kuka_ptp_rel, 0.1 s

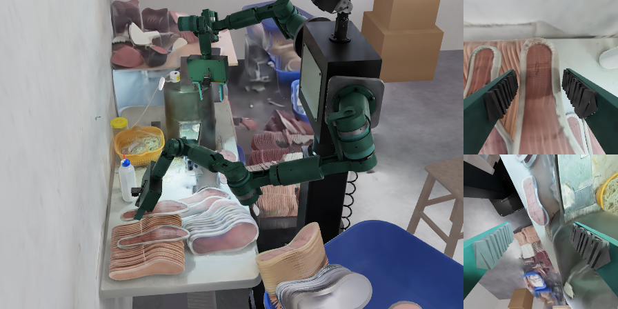R joints -34 48 53 -113 83 123 7, 333 -328 314, -9 4 -99, 91 -39 -10, 73. L joints 21 92 -8 -39 -49 61 -63, 623 106 123, 44 -8 -90, -4 -100 7, 55. Camera 461 1560 1330, -9 -82 -56, -99 11 0

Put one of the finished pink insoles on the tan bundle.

R: GRIP(72.8)
L: PTP_REL {A1 0.06, A2 0.37, A3 0.17, A4 1.47, A5 -0.52, A6 -0.89, A7 0.80}
L: GRIP(41.3)
